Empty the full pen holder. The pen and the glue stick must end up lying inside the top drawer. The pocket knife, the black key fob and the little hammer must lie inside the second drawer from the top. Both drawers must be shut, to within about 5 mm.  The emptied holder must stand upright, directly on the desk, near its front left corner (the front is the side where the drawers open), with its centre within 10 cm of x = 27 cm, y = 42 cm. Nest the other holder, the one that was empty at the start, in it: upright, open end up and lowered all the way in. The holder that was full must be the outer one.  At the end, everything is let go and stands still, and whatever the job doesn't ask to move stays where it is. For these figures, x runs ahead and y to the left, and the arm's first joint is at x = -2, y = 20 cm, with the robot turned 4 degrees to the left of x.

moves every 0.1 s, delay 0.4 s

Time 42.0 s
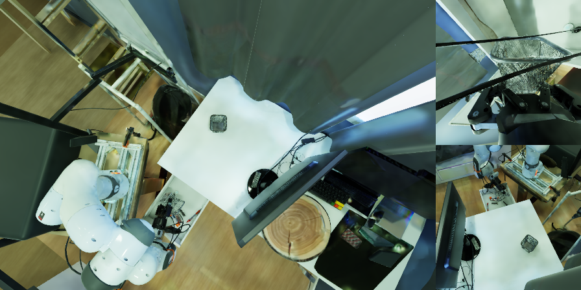C581 R423787216521531593439578488075e422653190

R502482522485493475490
R504486526485493474490
R506488529486494474490
R507490531486494474490
R507491532485494475490
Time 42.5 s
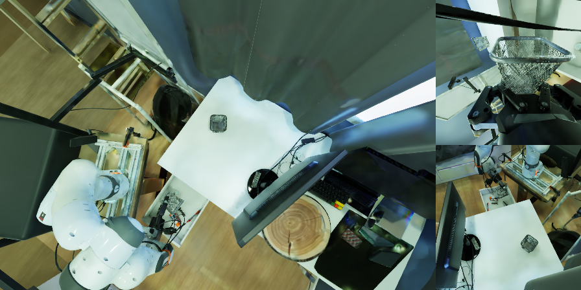C581 R424777220523536591467590472075e418639195

R506492532485494475490
R506491532485494475490
R505491531485494475490
R505491530485494475490
R504491529485494475490
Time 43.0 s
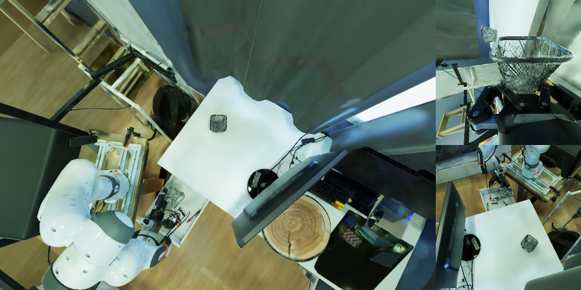C581 R427773231528539588500591460075e415630201

R504491529485494475490
R504492529485494476490e491480525
R504492529485494476490e491481526
R503493530485494476490
R503493530485494476490
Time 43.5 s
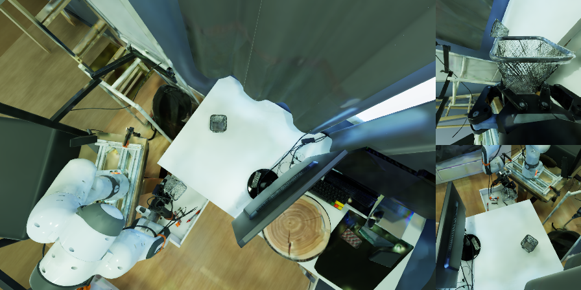C581 R430769242533540586529582451075e413624206

R503494529485494476490
R503495529485494477490
R504498529485494477490
R505501530485494477490
R508507531486494477490
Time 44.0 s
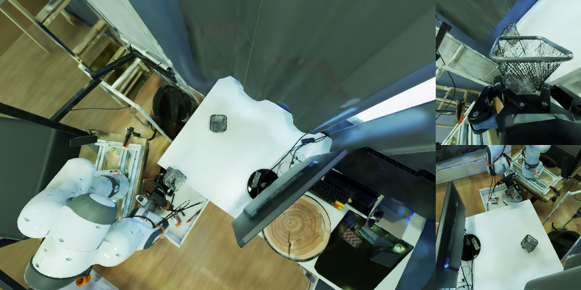C581 R434765253540539583557561445075e411620212

R510513533486494478490
R513521534487494479490
R514529534489494481490
R512530527491495485490
R511534521493496488490
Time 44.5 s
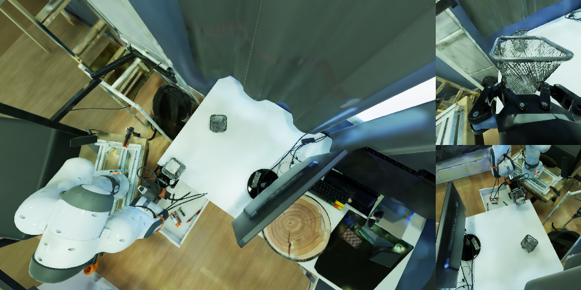C581 R439763265546537581577528443075e413620218

R509535516494498491490
R508534514495499492490
R505530511495499494490
R502528508496499497490
R500526505496500499490
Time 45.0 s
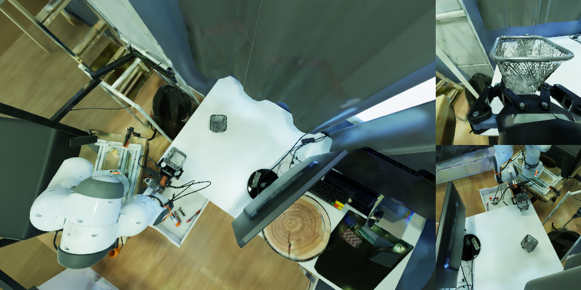C581 R444769275548535580584507447075e420626221

R500524503497501499490
R499523503
R498523503
R497523502
R497522502
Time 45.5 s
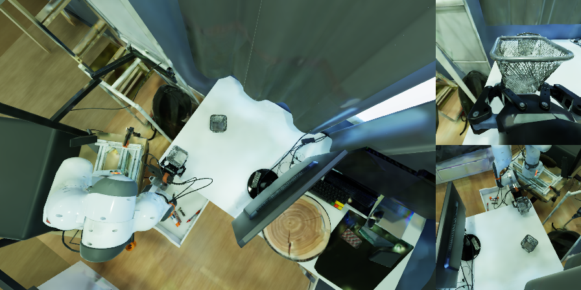C581 R446775277549534580585501447075e425633221

R497519501497500501490
R497516501497500501490
R497513501497500500490
R497512501497500500490
R496512501497500500490
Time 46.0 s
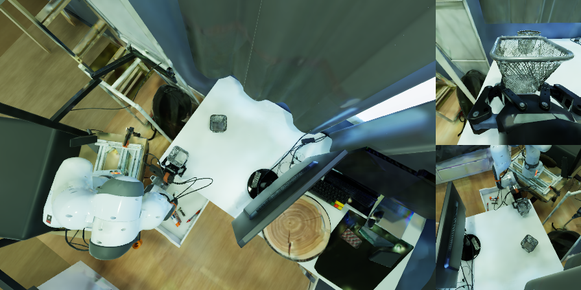C581 R446778278549534580585501447075e428637221

R496511501
R497509500
R499505499
R500502498
R501500498
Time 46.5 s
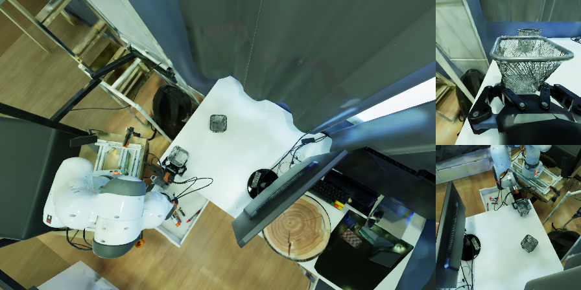C581 R446780278549534580585501447075e429638221

R501499499
R500498499
hold
hold
R500498500
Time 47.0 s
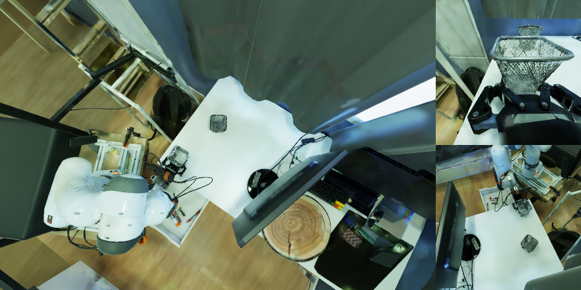C581 R445782278549536579585500447075e430640223

R500498500
R500498500
R500498500
R500498500500500500514
R500498500500500500514
R500498500500500500514
R500498500500500500508
R494496490
R487495479
R480492467
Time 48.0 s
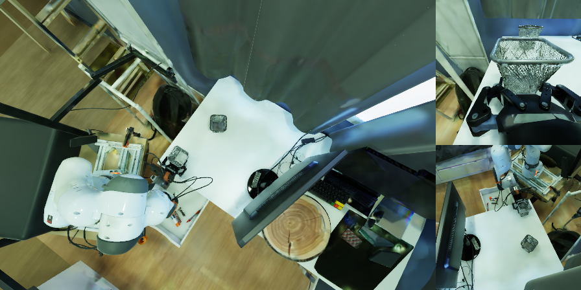C581 R445782278549536579585500447089e430640222

R475490460
R479489466
R483491463499500496500
R486493462498498493500
R489495465498498493500
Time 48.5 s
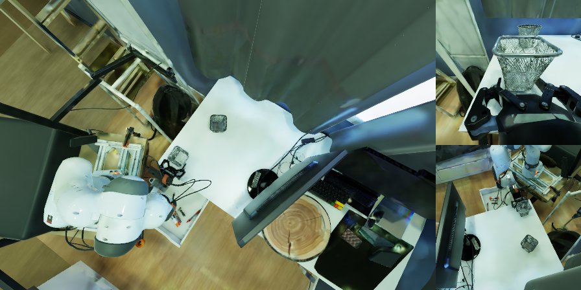C581 R441782271549537579585500448089e429639220

R494499462496497489500
R499502459494495486500
R501505463494495487500
R502509460494495485500
R502512458493494484500
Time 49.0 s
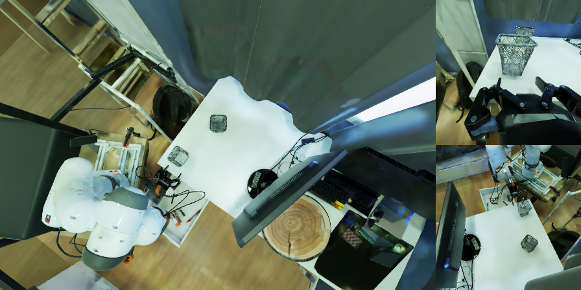C581 R436780257551536578585492448089e427639212

R499513464495494486500
R499518465494494484500
R499521467493493482500
R499525471491492480500
R499527475491491479500
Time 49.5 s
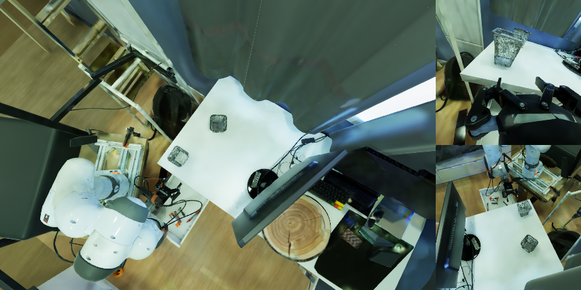C581 R439779242554534577584471454089e425640206

R498529481491491478500
R498530485491491478500
R498532489491491477500
R498533492491491477500
R498533495491491477500
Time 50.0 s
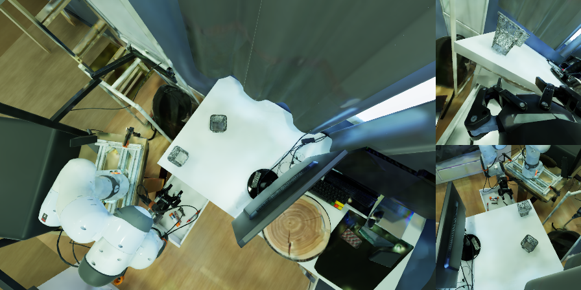C581 R441784232557531576576445466089e425648199

R499533496491492477500
R499532497491492477500
R499532496492492477500
R499532496492491477500
R499532496491491476500
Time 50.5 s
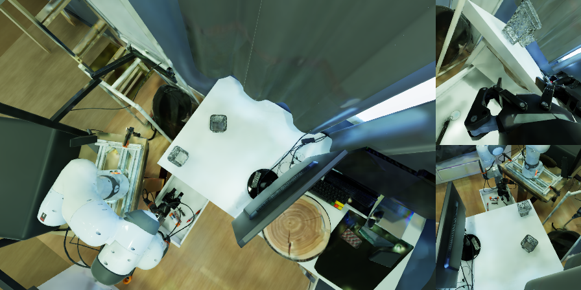C581 R442792228558527577559421483089e427659194

R499531497492492478500
R498528498493493480500
R498525499495494483500
R496519500497495488500
R496517500498496490500
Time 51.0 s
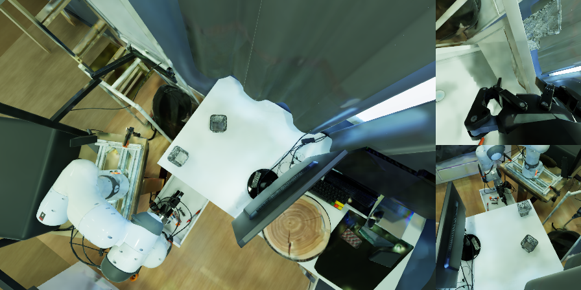C581 R444800226558522578536407500089e427669191

R496516500498496490500
R496516500498496489500
R496517500498495489500
R495517501498496490500
R495514501499497492500
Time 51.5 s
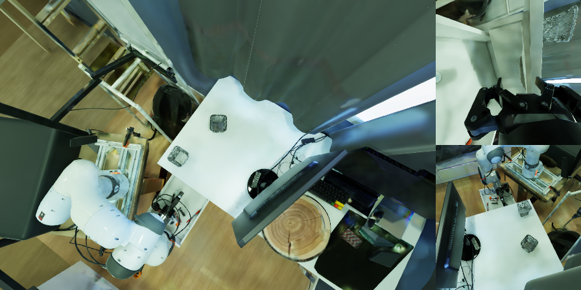C581 R444805225558520579521403509089e427676189

R494511502501497495500
R494509503502498497500
R494507503502498498500
R494507503502498498500
R494506503
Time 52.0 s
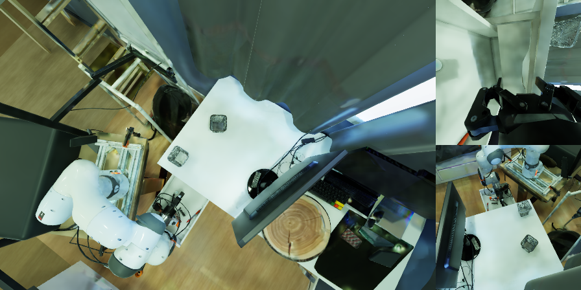C581 R445808224557518580511402514089e426680188

R495506502
R496505501
R498503500
hold
hold
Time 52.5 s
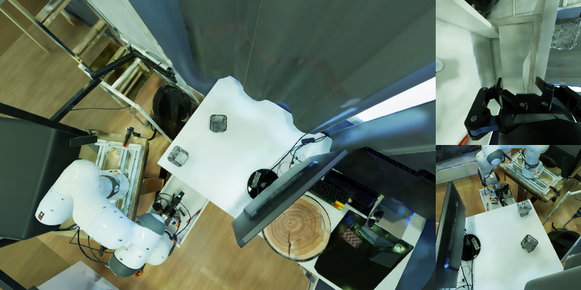C581 R444809225556516581510401513089e425682187

hold
hold
hold
hold
hold
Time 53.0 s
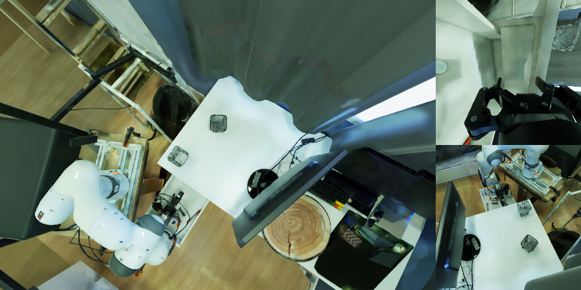C581 R444811224556515581509401512089e425684187

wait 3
R506500509e509500513
R518504527e524506540
R529509543e536513568
R526513546e536515575
R514514536498498502500e526514559
R503512518498499502500
R498508498499503502500
R498506486500505502500
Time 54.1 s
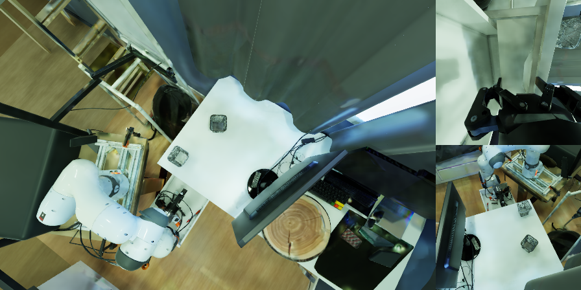C581 R452810233557513581507401511089e430685195

R498505484500506502500
R499505488500505501500
R499504494500504501500
R500503499
R500502502
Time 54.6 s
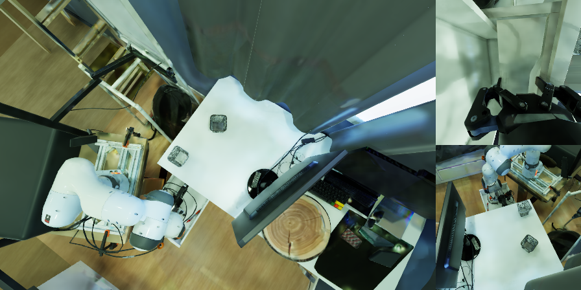C581 R453812240553515583508401513089e436687207

R501500503
R502500503
R502500503
R501500503
R501500502
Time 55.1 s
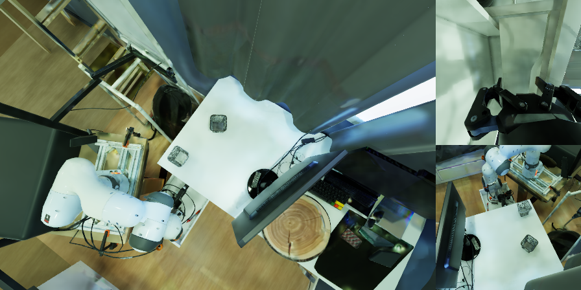C581 R452813237557516581509401513089e435688206

hold
hold
hold
hold
hold
R503500502
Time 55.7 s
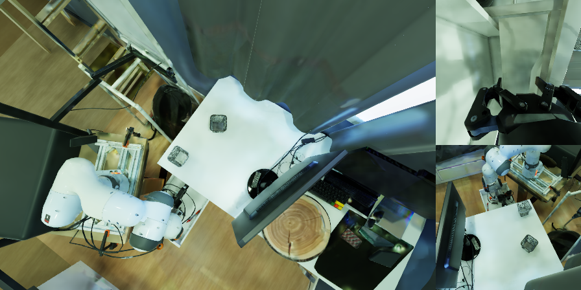C581 R452813237556515581509401513089e435688207

R505501505
R506501508
R507501511
R508502511
R508503511
R506504508
R504506505
R502507502e498500493
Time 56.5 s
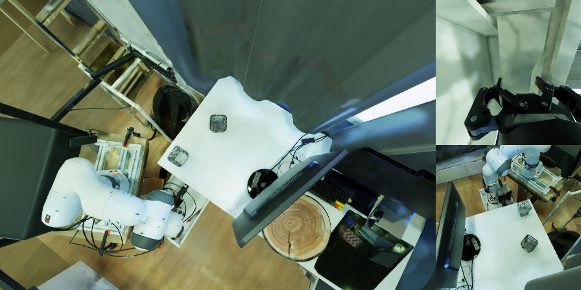C581 R454813240557514581508401512089e435688208

R502508502e497501492
R504507503
R505505503
R505504503
R505504503
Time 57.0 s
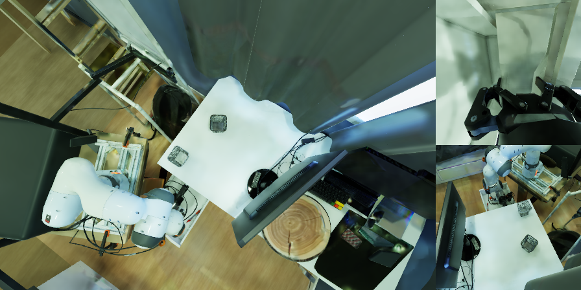C581 R455814242557515581509401512089e436688209

R505504501
R504504499
R503503498
R503503497
R503503497
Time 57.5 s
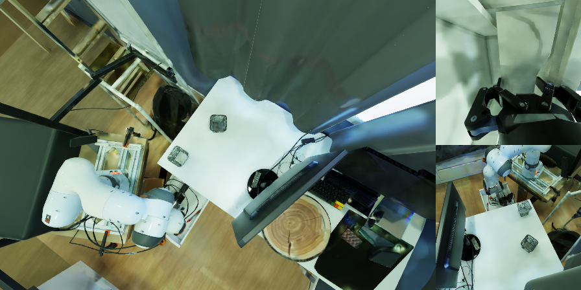C581 R456814245556515582509401512089e436688209

R503502498
R502501498
hold
hold
R498500501
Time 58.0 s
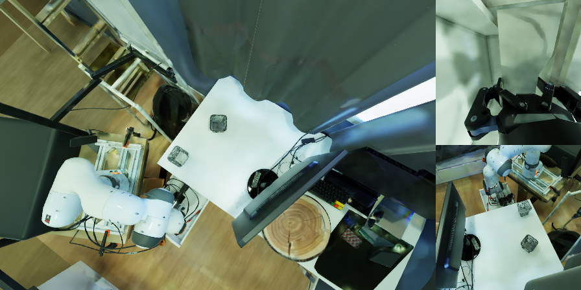C581 R457815245556516581509401513089e436688209

R498500502
R498500502
R498500501
R498500501
R498500501
R498500500
R498500500500499500472
R499499499500499500472
R499499499500500500474
R499499499500500500477
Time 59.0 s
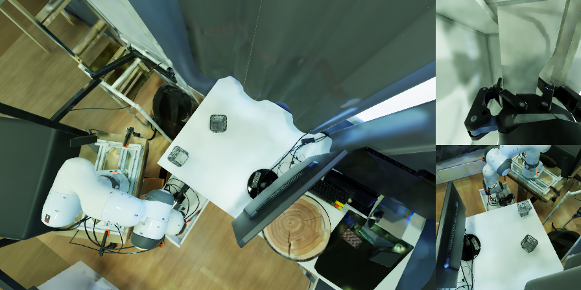C581 R457815244557516581509401513089e436688208

R493499489500500500477
R487499480500500500477
R479499468
R472499457
R472499458
R470499455500500500490e488507474
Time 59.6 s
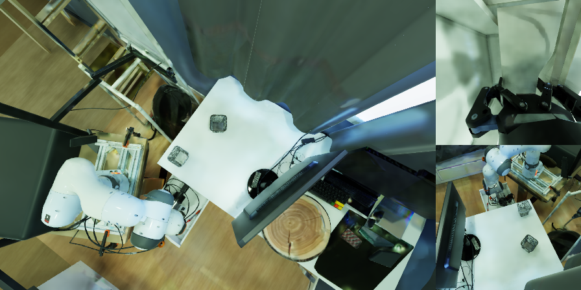C581 R457815244556516581509401513084e435688207

R470499455e487507473
R472499459
R471499457
R471499458
R473499460499500500490
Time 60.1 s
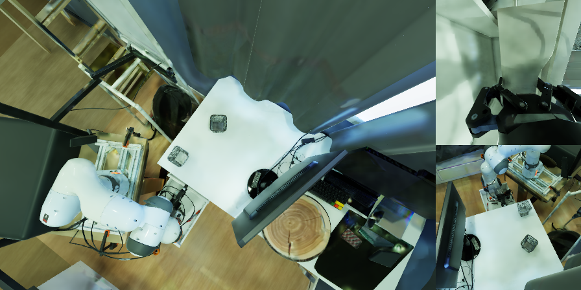C581 R448815232555516582510401513084e432690200

R479499470e489505483
R482499474e489503483
R484499477
R484499479
R485499480
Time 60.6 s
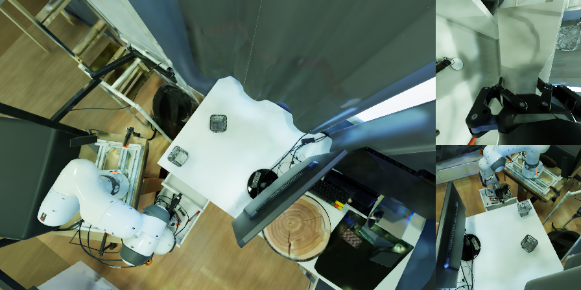C581 R440815220555517582510401514084e428691193

R487499482
R487499483e491501488
R488499484e490501487
R488499484
R488499485
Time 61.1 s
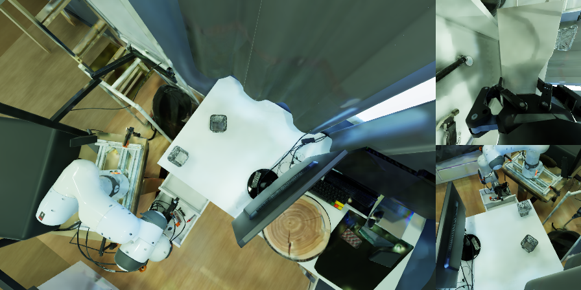C581 R436815213556517581510401514084e424692187

R491499488
R493499492
R494499494e496500494
R495499495e496499495
R495499495
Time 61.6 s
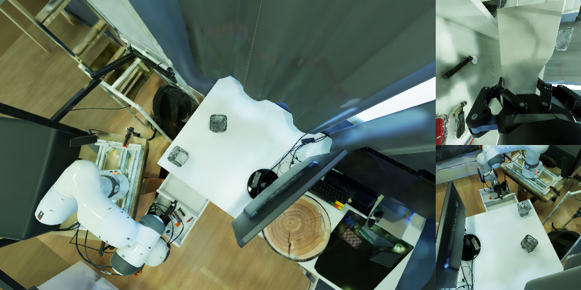C581 R434815210556517581510401514084e422692184

R495499496
R496499497
R497499498
R498499500
hold
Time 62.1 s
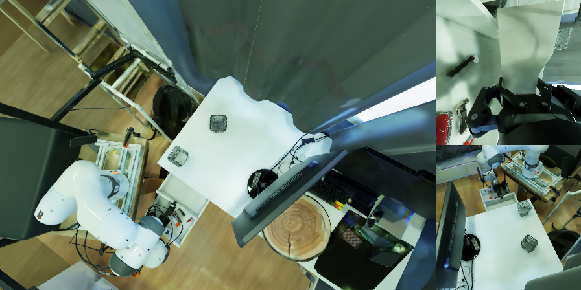C581 R433815208556517581510401514084e421692183

hold
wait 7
R498499500497499502514
R497500499494499504505
R496500497491499505506
R498499496489499507500
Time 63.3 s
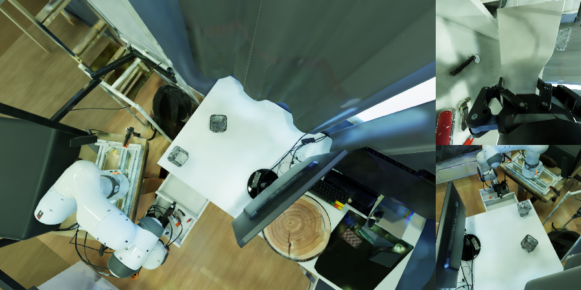C581 R432815208556517581510402514084e420691182

R502493495485501510500
R504489494482502512500e522446528
R507482491479503513500e524435536
R509476488477503514500
R512467480476502513500
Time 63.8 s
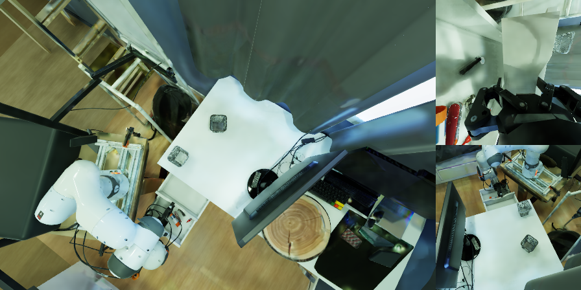C581 R428816206551527582515404523089e423685186

R515460475476501513500
R518456470476501513500
R520454468477502513500
R519453469477502512500
R517453471478501512500
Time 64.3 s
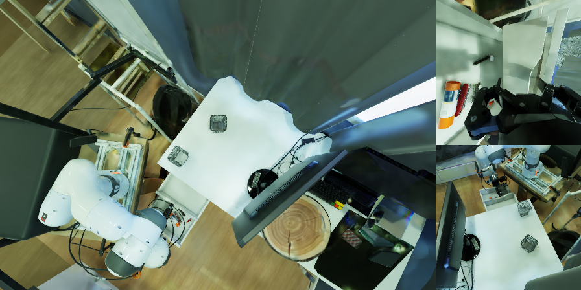C581 R427810201541553574525415547089e429668196

R514466482485502509500
R512478493492504505500
R508491500497506502500
R505498499499506502500
R505500498500506501500
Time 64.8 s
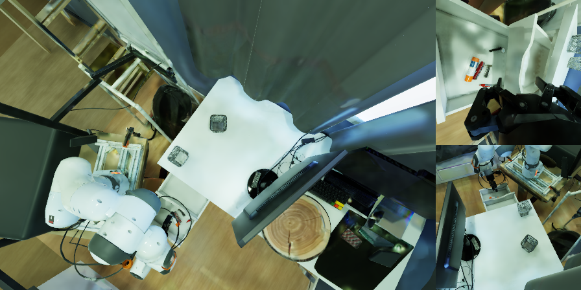C581 R430796188526579556532438572089e431646214

R508499497500506501500
R509499497500505500500
R509499497499504500500
R509499497499503499500
R507500499
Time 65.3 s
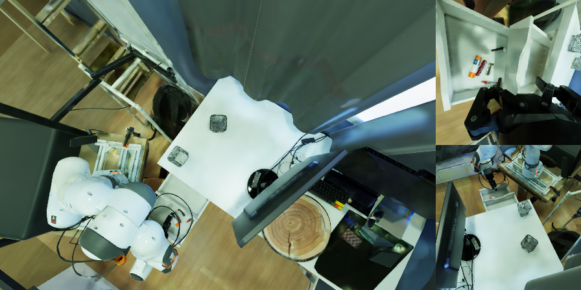C581 R430792187523582553534442574089e429640219

R505500500
R502501501
R501502501
R500502501
R500502501
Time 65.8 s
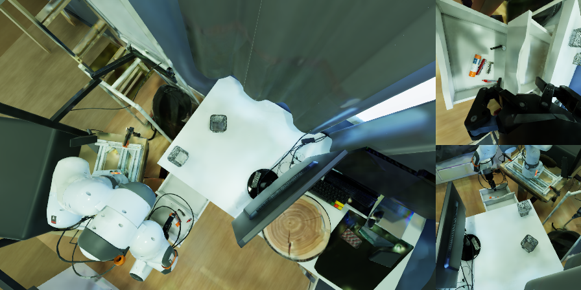C581 R432791186526582551537443573089e429639219

R500502501
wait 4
R491508493496504505500
R482515486493508509500
R473521483490510513500
R467525483489511516500
R465528486489512517500
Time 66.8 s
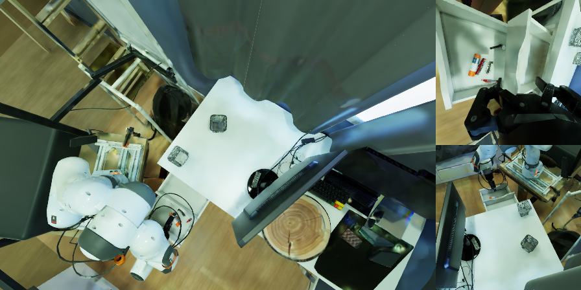C581 R433792186525583550538444573089e429640220

R466530487489512518500
R468534491490512518464
R470537493490512518464
R474539497491511518466
R479539498492509516477
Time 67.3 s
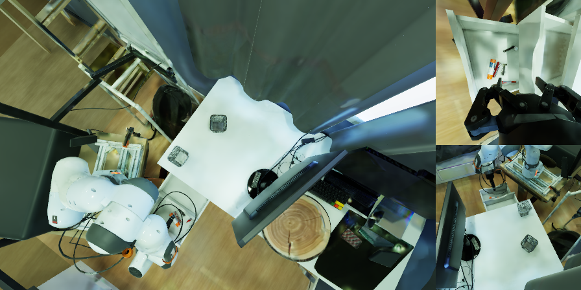C581 R424800179517592535558462572089e432644223

R484536498493507514486
R489526496495505510500
R491522495496504508500
R492519495497504507500
R492518496497504506500
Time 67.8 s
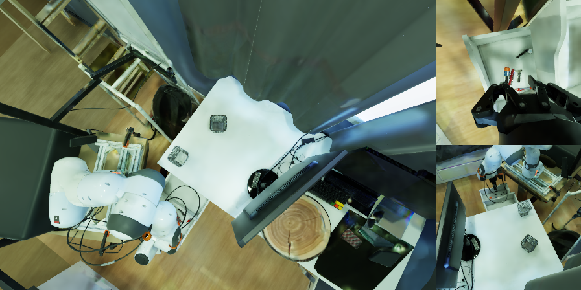C581 R416811180502597524573483566053e436653229

R492517497497503506500
R493516497497502506500
R493515498497502505500
R493515498498502505500
R492515498498502505500
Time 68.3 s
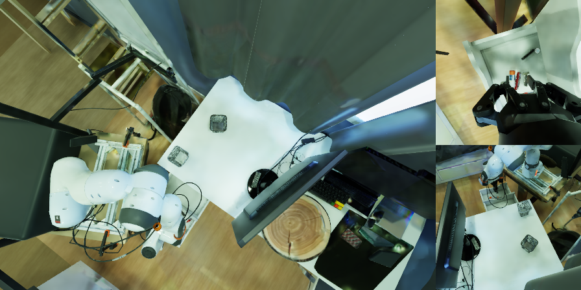C581 R414817180495598520578491562053e438660232

R493512497498501504500
R494509496498500503500
R495506496
R495505496
R495504497
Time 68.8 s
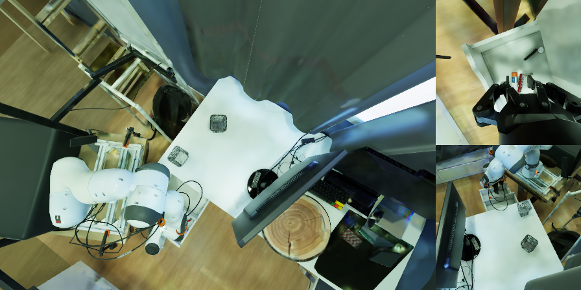C581 R413821180491598519580496559053e439663234

R495504497
R496504497
R497503498
R499502499
hold
